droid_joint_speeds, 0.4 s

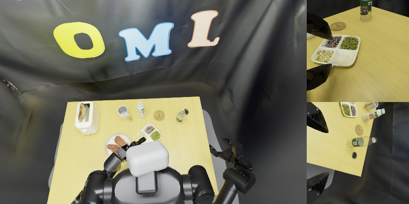R joints 31 -7 -60 -140 -2 44 79, 270 -442 247, 77 31 -56, 37 -93 -1, 92. L joints 17 29 -23 -128 -74 -7 -55, 332 40 89, 47 -46 -75, -54 52 -66, 60. Camera -26 -30 1389, 47 -2 -88, -5 -100 -1

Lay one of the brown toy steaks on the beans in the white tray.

[0.00, 0.00, 0.00, 0.00, 0.00, 0.00, 0.00, 0.00, -0.86, 0.43, -0.71, 0.08, 0.59, 0.81, -0.53, 0.35]
